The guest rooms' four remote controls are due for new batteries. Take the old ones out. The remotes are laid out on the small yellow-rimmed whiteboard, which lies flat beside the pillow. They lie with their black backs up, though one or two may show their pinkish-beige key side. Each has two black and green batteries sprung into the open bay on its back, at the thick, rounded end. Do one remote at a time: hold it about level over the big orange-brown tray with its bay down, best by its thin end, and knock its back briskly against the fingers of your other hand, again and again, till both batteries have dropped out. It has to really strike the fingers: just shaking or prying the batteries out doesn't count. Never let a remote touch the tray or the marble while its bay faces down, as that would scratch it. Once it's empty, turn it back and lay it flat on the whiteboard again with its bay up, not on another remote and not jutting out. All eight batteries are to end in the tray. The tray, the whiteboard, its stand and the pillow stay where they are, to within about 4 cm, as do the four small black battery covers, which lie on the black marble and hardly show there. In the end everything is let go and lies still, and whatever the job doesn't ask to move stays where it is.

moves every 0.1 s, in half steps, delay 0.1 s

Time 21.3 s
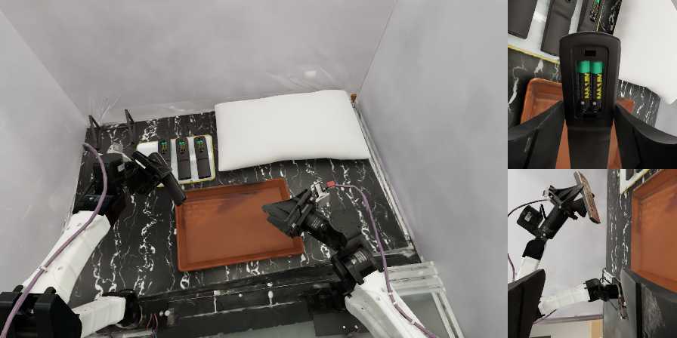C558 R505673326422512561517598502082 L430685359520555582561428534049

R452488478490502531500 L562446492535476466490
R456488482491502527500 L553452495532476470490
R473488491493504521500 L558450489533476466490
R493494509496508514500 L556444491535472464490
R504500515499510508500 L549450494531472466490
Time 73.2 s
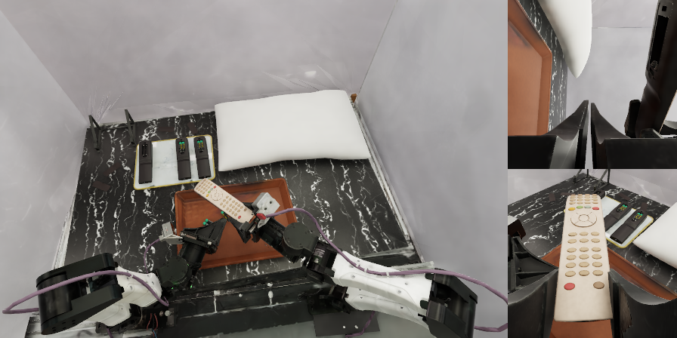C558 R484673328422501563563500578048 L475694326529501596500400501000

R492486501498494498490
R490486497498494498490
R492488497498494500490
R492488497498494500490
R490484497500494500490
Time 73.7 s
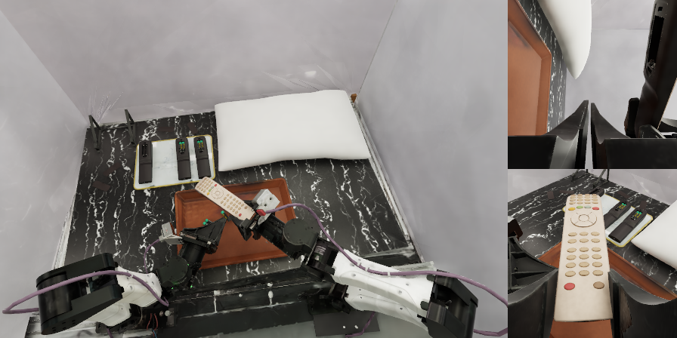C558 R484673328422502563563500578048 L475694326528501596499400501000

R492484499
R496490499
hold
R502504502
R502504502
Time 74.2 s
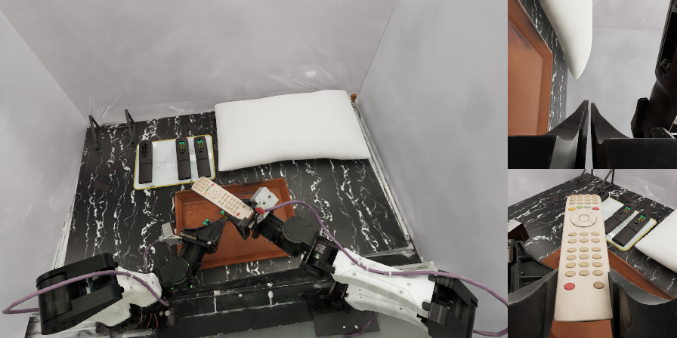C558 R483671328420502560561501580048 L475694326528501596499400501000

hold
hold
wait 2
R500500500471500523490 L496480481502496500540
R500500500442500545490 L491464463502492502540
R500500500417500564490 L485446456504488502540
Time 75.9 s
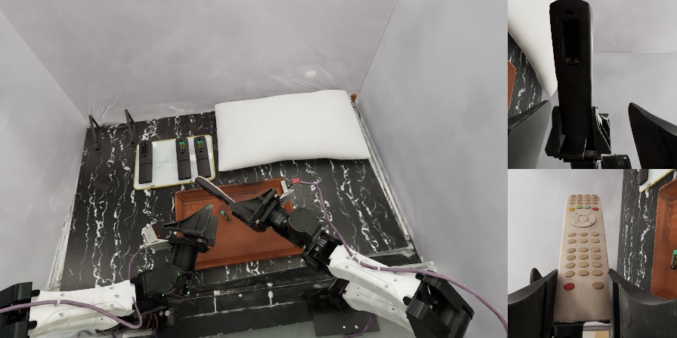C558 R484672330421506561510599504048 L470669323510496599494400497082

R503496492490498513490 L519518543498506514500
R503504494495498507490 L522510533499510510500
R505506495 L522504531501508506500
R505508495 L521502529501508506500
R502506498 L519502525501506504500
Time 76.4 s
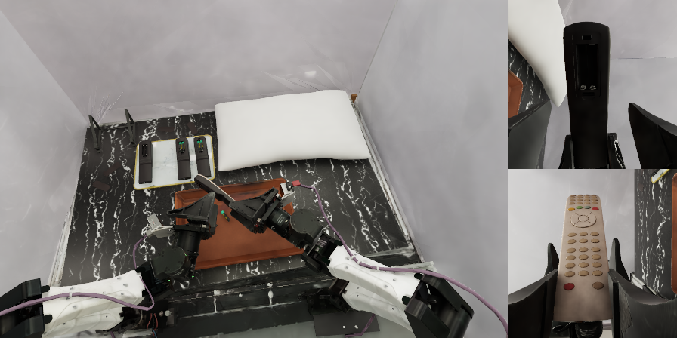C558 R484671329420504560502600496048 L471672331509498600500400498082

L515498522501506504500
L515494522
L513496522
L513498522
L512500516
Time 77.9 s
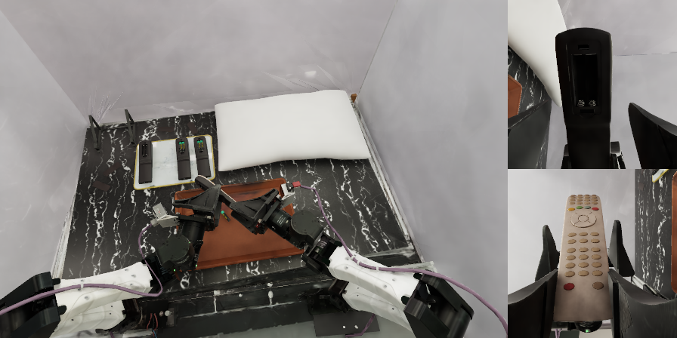C558 R484671329420503560501600497048 L473672337512498599502400498082

hold
hold
L498502500498500500460
L498502500498500500460
L498502500498500500460
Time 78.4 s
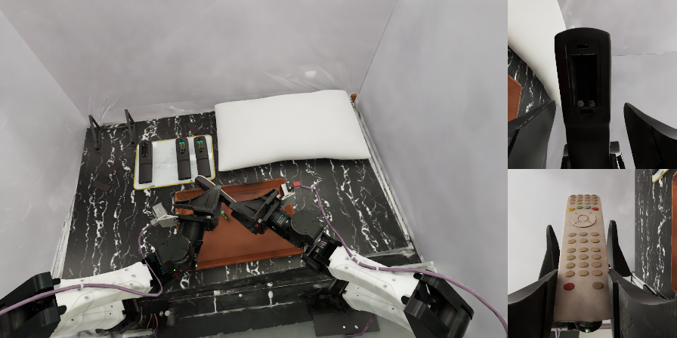C558 R484671329420503560501600497048 L473672337512498599502400498061

L500500500500500498460
L500500498500500498460
L500500500500500498460
R500504500500500498534 L498500500
R500504500500500498534
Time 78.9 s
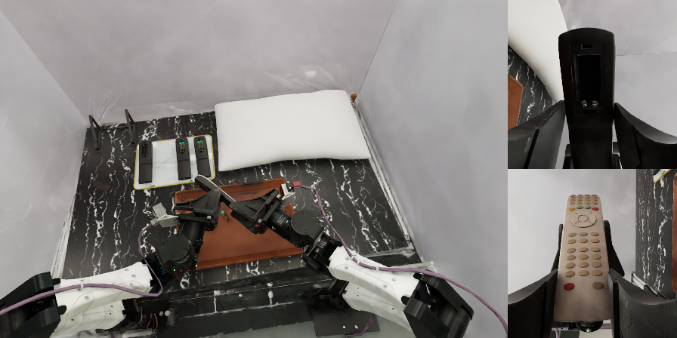C558 R484671329420502560501600497048 L473672337512498599502400498049

R500504500500500498533
hold
hold
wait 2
R523504481
R545504459
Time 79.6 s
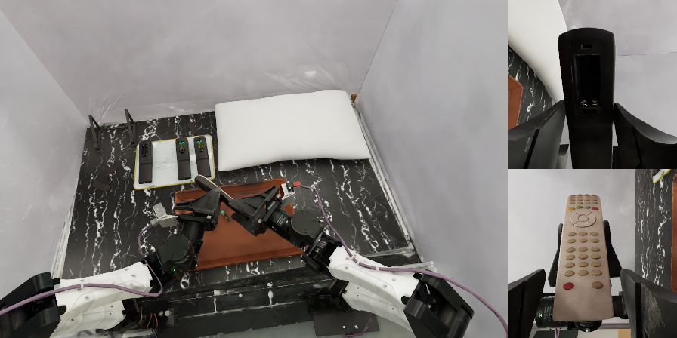C558 R484671329420503560501600497082 L473672337512498599502400498049

R550504456
R557510449 L494500503
R554524452495500495500 L489500509
R539540465489500491500 L473502523497502506490
R523538479489500491500 L462502531493504511490
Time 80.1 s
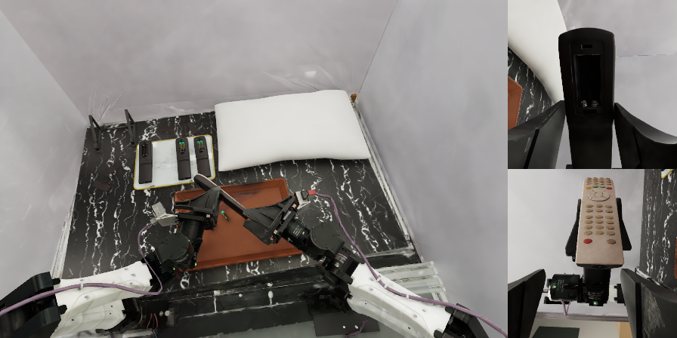C558 R494667321420497560497600501082 L472672338511498599502400498049

R502538496489500489500 L450512542487510523490
R496542503489500489500 L450524548480516534490
R496528501493500493500 L457536553475522541490
R498518500495500495500 L463540554472526545490
R500514498 L481530540477526539490
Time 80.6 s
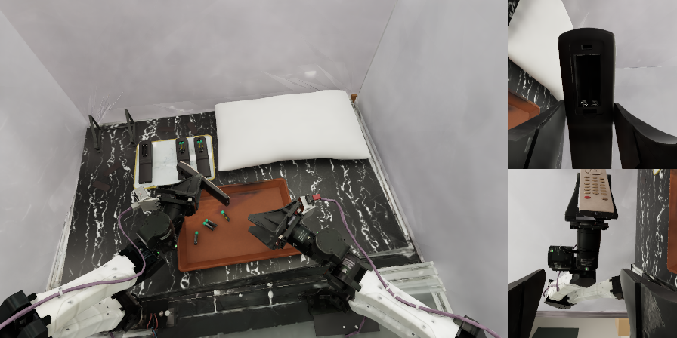C558 R496669319420500560500600499082 L458673349510507599512401506049

R500510498 L481530538477528539490
R500506498 L479530542479528542490
R498504500 L479526542481524538490
L470526547481524540490
L470526547481526540490
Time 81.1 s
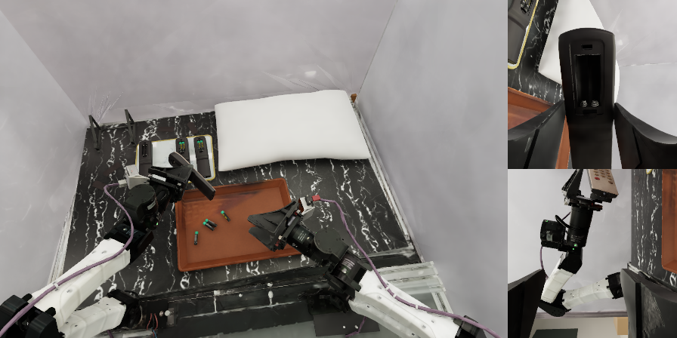C558 R496671319420503560502600497082 L448679358516523596532407518049

R500496500 L472518543483524536490
R500496500 L466520548483524538490
L464522548481524540490
L466518544483522536490
L460522547483522538490
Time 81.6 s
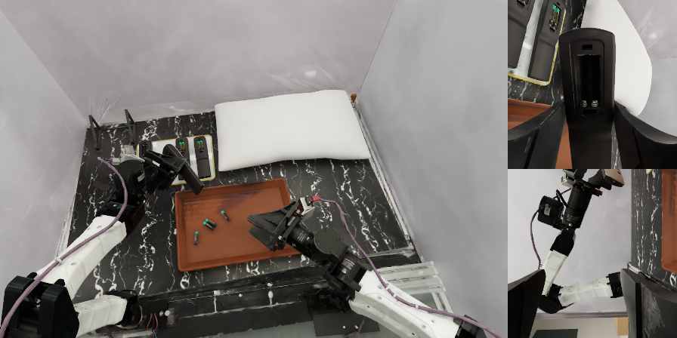C558 R496671319420503560502600497082 L439683368518538591550417525049

L458526547481524540490
L466522542483522536490
L462528548483522538490
L462534546481524542490
L471526537484520534490
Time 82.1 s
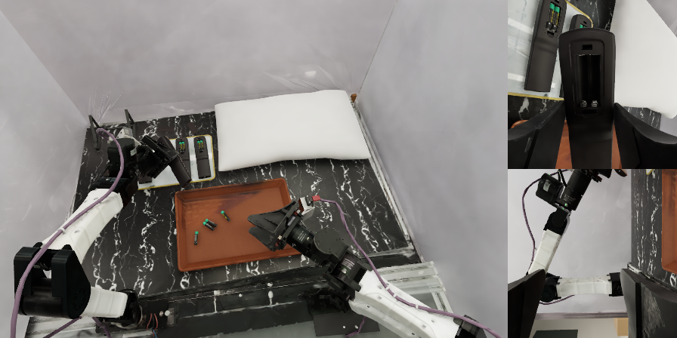C558 R496671319421503561502600497082 L430688378517551584567431529049

L466532542481520538490
L467538538479520542490
L461544553476524547490
L454552559473524553490
L447558554471522555490
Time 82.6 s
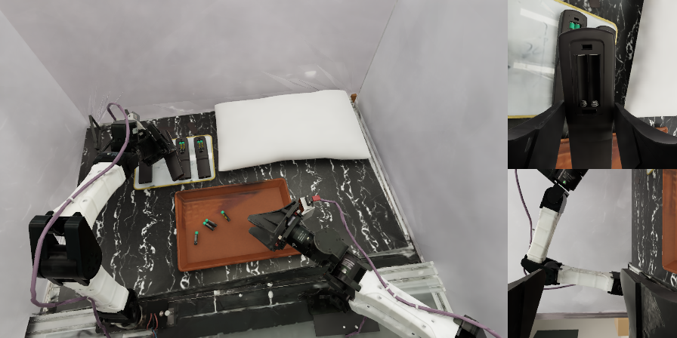C558 R496671319421503561502600497082 L424694389515564576582449527049

L443558549469520556490
L444558543469520556490
L444558541469520556490
L450564528469520553490
L456570517472518549490
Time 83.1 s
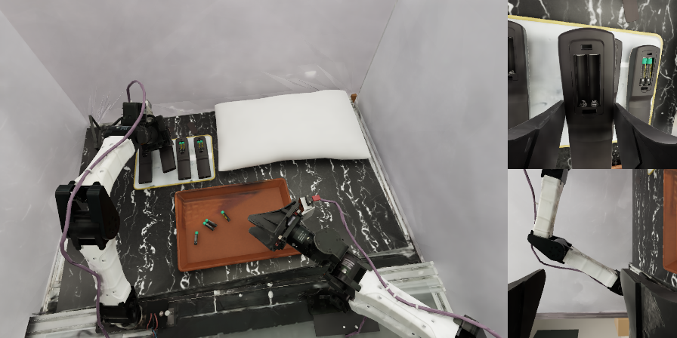C558 R496671319421503561501600497082 L416703402503576565595477523049

L470574498475514537490
L481568492482510528490
L489548491487508521490
L495540495494506515490
L497540496497506512490
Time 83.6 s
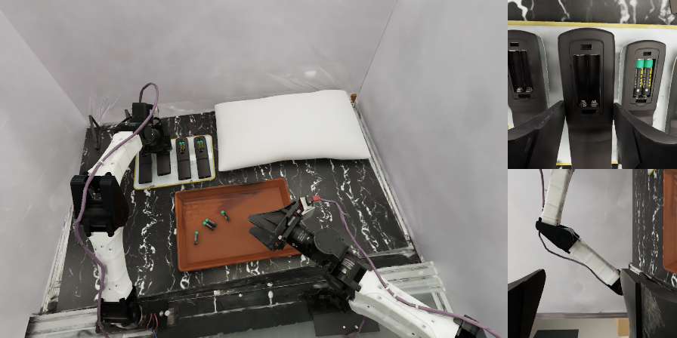C558 R496671319421503561501600497082 L411714404494582557598494519049

L499548494495504509490
L499544494495504509490
L502538498497504510490
L502534498497504510490
L500536498497504510490
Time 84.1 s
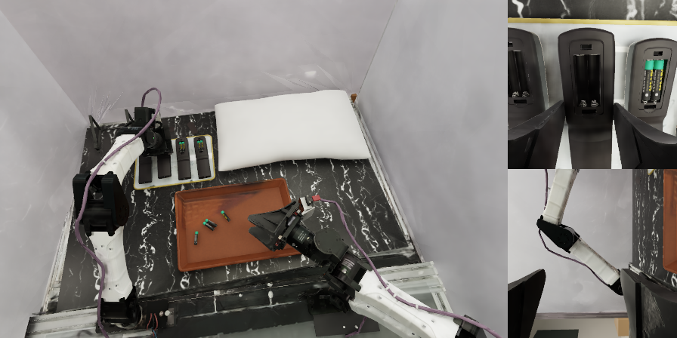C558 R496671319421503561501600497082 L410719404494582556598495519049

L499538496497504508490
L501536494495504507490
L501530494495504507490
L502522496495504507490
L502518496497504508490
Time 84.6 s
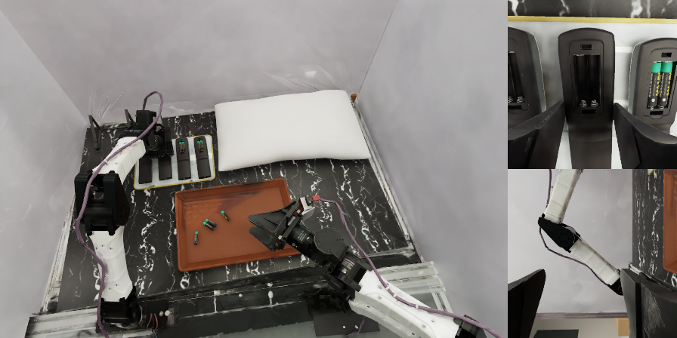C558 R496671319421503561501600497082 L410722404493582556598495518049

L502518496497504508490
L503518494495504507490
L501516494495502507490
L501514494495502505490
L503506494
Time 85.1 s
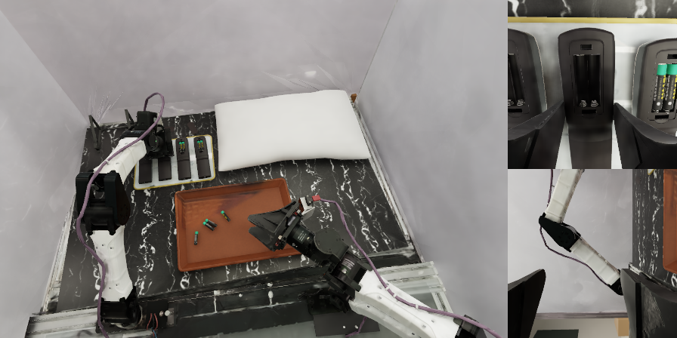C558 R496671319421503561501600497082 L410724404492583556598498518049

L504502497
L502502496
L501502496
hold
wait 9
L500500498498500500517
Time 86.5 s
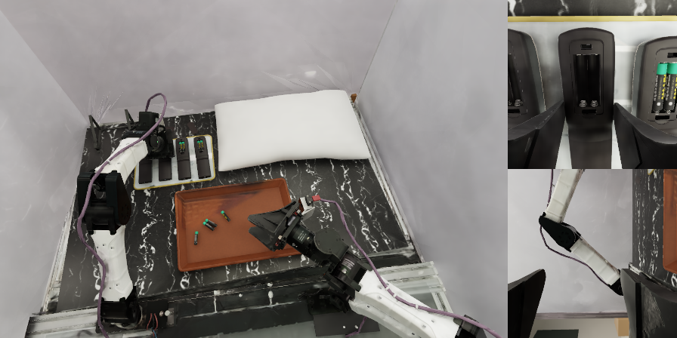C558 R496671319421503561501600497082 L410724404491583556599499517049

L500502498498500500517
L501502496498500500516
hold
L501496508
L501496508
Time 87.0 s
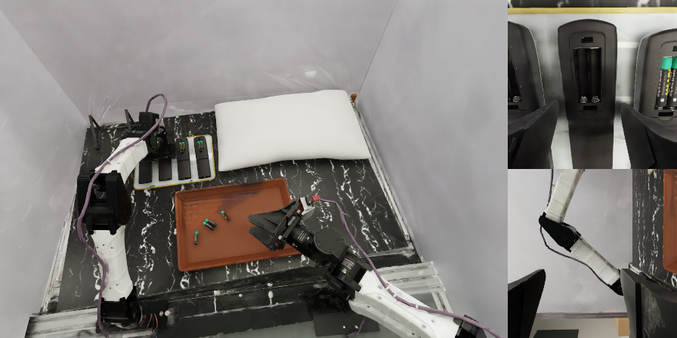C558 R496671319421503561501600497082 L410725402491584554599500517065

L501496508
L501448506
L500402502
L504370497
L509352489
L536390488506496501500
L553420493506494501500
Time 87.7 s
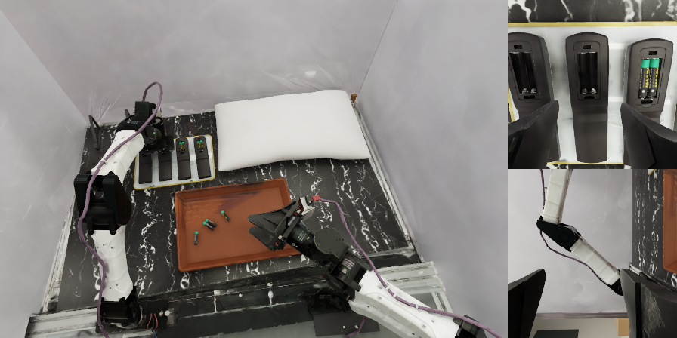C558 R496671319421503561501600497082 L411713404491584554599500517065

L560444502508490501500
L553452509510490499500
L536462515510486499500
L521480513508486501500
L513490510504486501500
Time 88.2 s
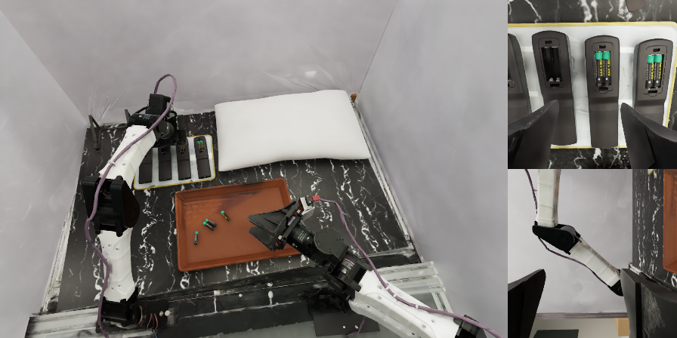C558 R496671319421503561501600497082 L423705405491582557599499517065

L509496509504488502500
L507494509504488501500
L513490510504492501500
L513488510504492501500
L509486509506492501500
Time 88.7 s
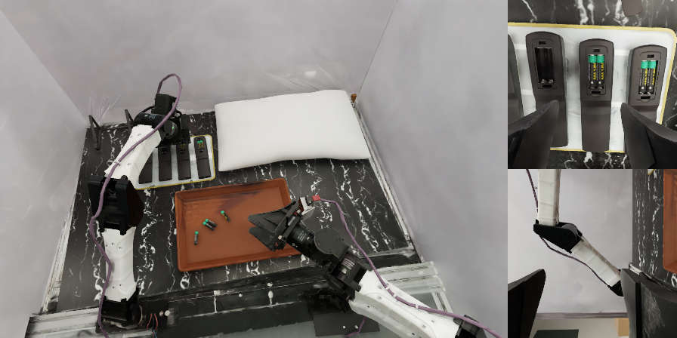C558 R496671319421503561501600497082 L426706406488581557598499521065

L505490507504492501500
L499490504504492501500
L498490504504494501500
L496490503504494501500
L496490503
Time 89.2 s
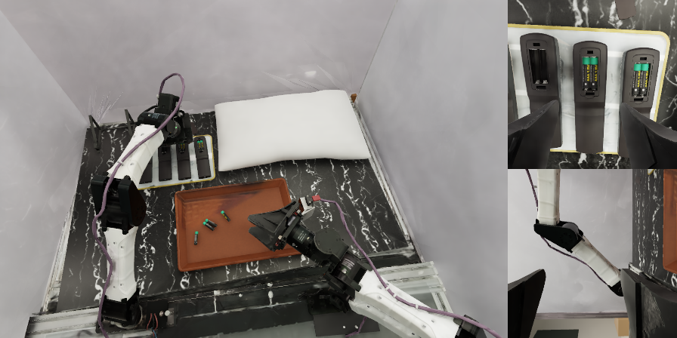C558 R496671319421503561501600497082 L428706406488581558598499522065

L496490503
L496490503
L498490504
L498490504
L499490504
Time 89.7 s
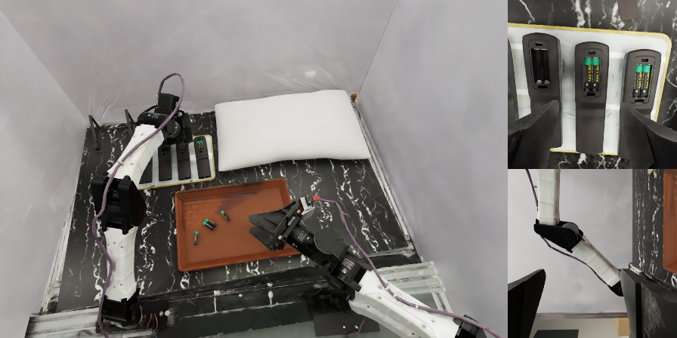C558 R496671319421503561501600497082 L427706406486580558597500524065

L499490504
L502492502
L502492502
L502494502
L502494502
L500494502
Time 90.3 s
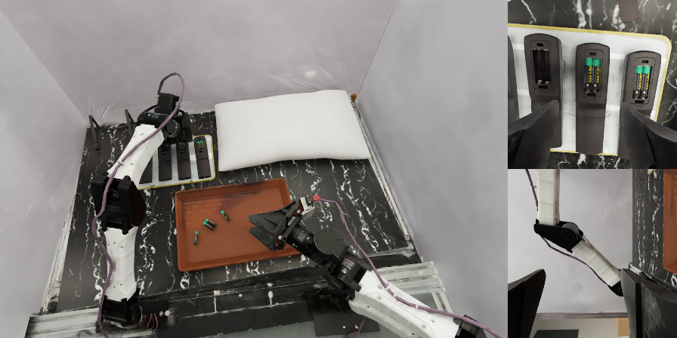C558 R496671319421503561501600497082 L427706407486580558597499525065

hold
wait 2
L502526496500504500500
L505550495
L505570493498506500500
L505564491500506500500
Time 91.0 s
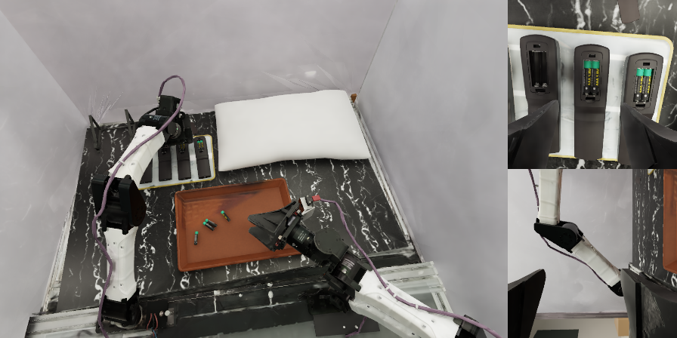C558 R496671319421503561501600497082 L427710406486581558597500524065

L506540501504506499500
L505526507506506499500
L505516507506506499500
L506512503506506499500
L504520497502506500500
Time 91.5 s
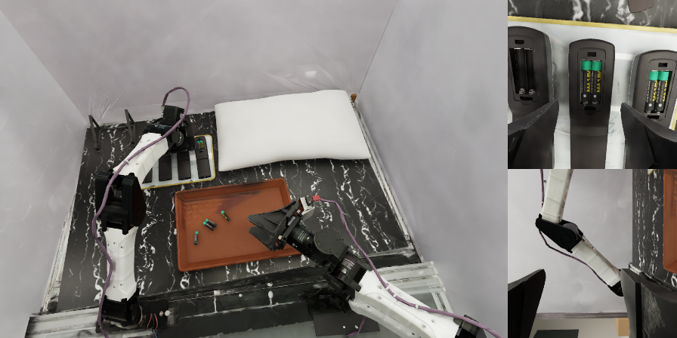C558 R496671319421503561501600497082 L427719407486580558597499524065

L503522492500506500500
L505516495500506500500
L503518494
L503518492498506500500
L503520490498506502500
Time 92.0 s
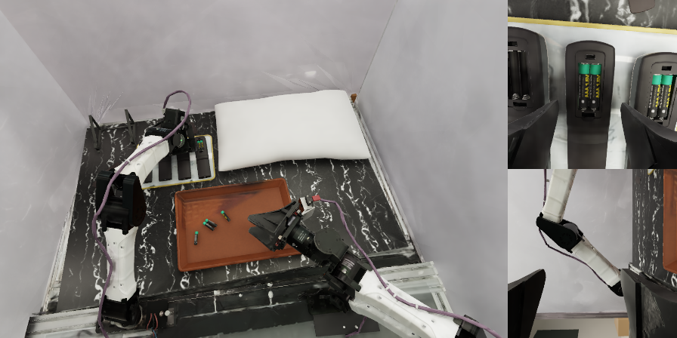C558 R496671319421503561501600497082 L427721407486579559597499524065

L502520488496506501500
L502518488496506501500
L502514488496506501500
L502514488496506501500
L502514488496506501500
L502516488496506501500
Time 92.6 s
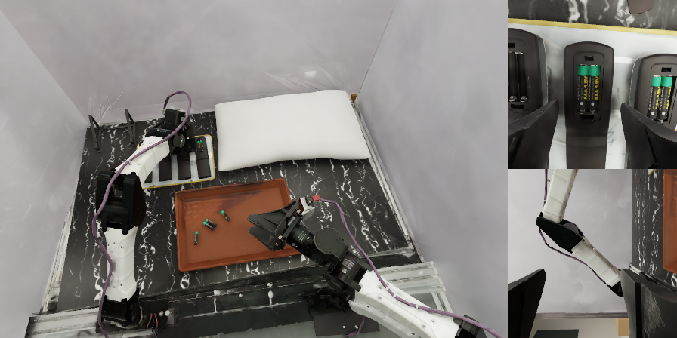C558 R496671319421503561501600497082 L428722407486579560597499524065

L502512488496506501500
L503504494
L504496501
L504494501
L502494500
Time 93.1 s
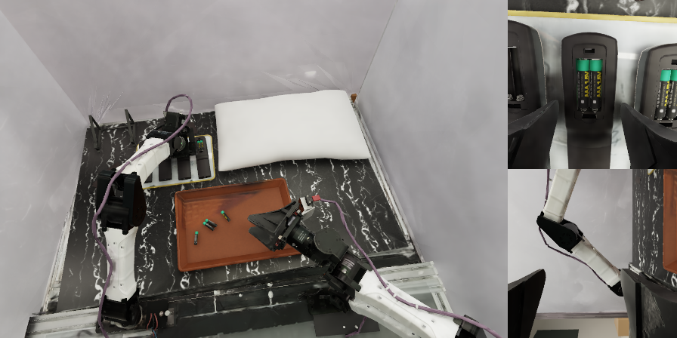C558 R496671319421503561501600497082 L427725406487580558598500522065

L500494500
L500494500
L500494500
L498494500
L500494500
L500494500
L500494500
L500494500
hold
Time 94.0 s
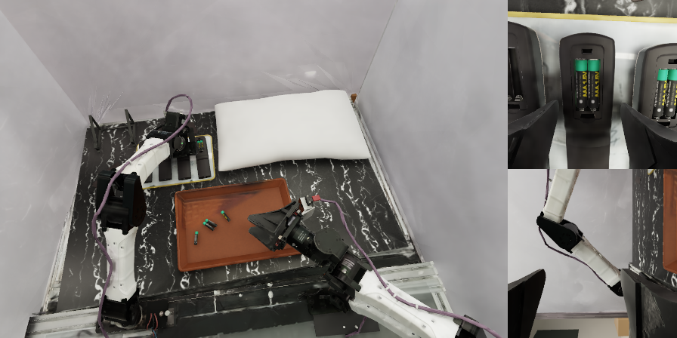C558 R496671319421503561501600497082 L428724406487580559598500521065

hold
hold
hold
hold
L498502500500498500487
L498502500500498500487
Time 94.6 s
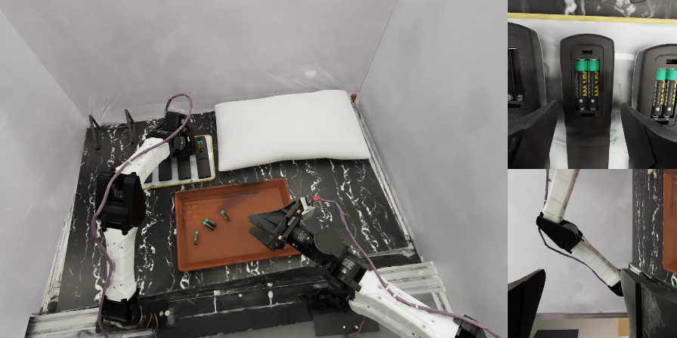C558 R496671319421503561501600497082 L428724406488580559598500521063

L498502500500498500491
hold
hold
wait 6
L498502500500500500491
L500502500500500500491
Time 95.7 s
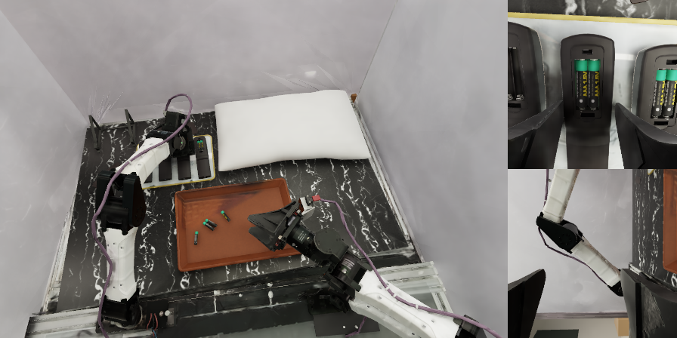C558 R496671319421503561501600497082 L428724406487580559598499522052

L500502500500500500493
L500502500500500500495
L500502500498500500495
L500502500500500500495
R516500504 L500470498500500500460
R531500508500504500500 L500442498
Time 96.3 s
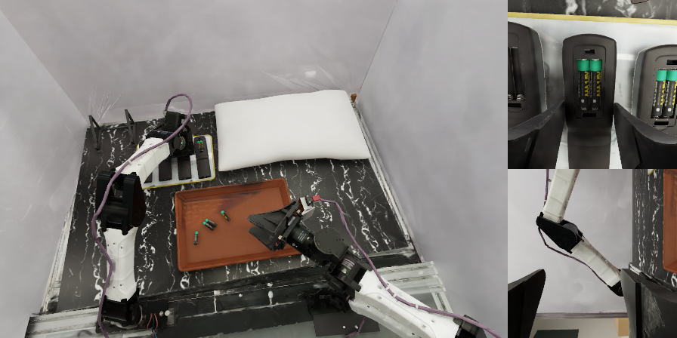C558 R496671319421503561501600497082 L428724406487580559598499522049

R539502509 L500424498
R547502508500506500500 L506396497504500497490
R550508506 L512376498511498491490
R538516503495500495500 L513390496511498491490
R542518503495500495500 L526396483516494482490
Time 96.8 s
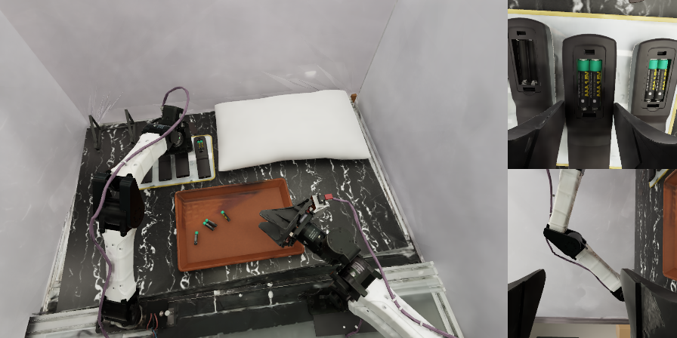C558 R504668322424499565499600500082 L427715404487581557597500523049

R540516499493498495500 L540406473520492472490
R550516500493498495500 L552420452523488463490
R558516505492502497500 L563428448528486457490
R535514494494494497500 L554444473527490463490
R530510490494492499500 L559444481531488462490
